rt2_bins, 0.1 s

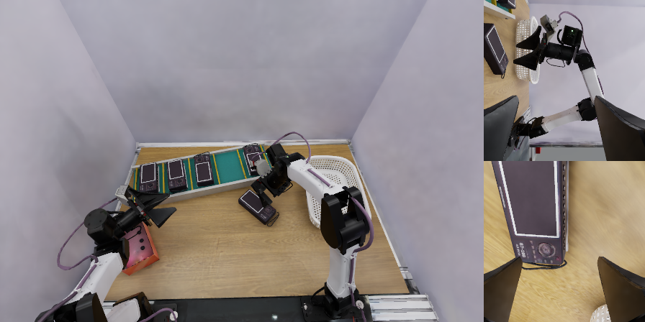R 377 -141 80, 13 33 -94, 69 -71 -15, 86. L 292 218 238, 70 -72 -2, 3 0 100, 86. Camera -66 -8 887, 62 -3 -78, -5 -100 -1

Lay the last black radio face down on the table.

0 127 131 127 128 127 129 0 128 128 128 128 128 128 1
